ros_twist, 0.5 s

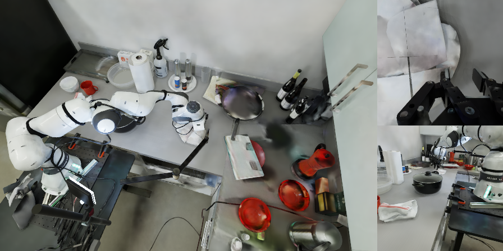R 672 514 38, 14 29 -95, 44 84 32, 44. Camera 748 -148 1140, -13 49 -86, 97 26 0

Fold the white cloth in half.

twist: {linear: {x: 0.000, y: 0.000, z: -0.001}, angular: {x: 0.00, y: 0.00, z: 0.00}}
gripper: {position: 0.044}
